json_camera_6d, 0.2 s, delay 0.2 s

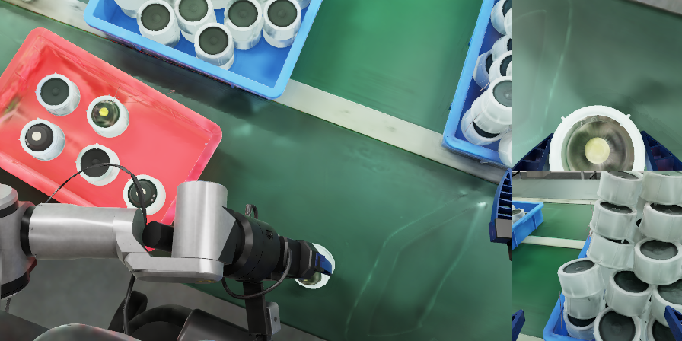R 390 18 818, 7 -89 44, 99 10 3, 102. L 85 159 982, 56 29 77, -82 10 56, 62. Camera 1047, 0 -16 -99
{"right": {"position": [0.390, 0.018, 0.818], "rotation": [0.072, -0.437, -0.896, 0.995, 0.096, 0.033], "gripper": 0.102}, "left": {"position": [0.085, 0.159, 0.982], "rotation": [-0.090, 0.952, -0.292, -0.822, 0.095, 0.562], "gripper": 0.062}}

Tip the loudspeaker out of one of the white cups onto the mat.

{"right": {"position": [0.390, 0.018, 0.818], "rotation": [0.072, -0.437, -0.896, 0.995, 0.096, 0.033], "gripper": 0.102}, "left": {"position": [0.085, 0.160, 0.982], "rotation": [-0.706, 0.667, 0.236, -0.459, -0.686, 0.565], "gripper": 0.046}}
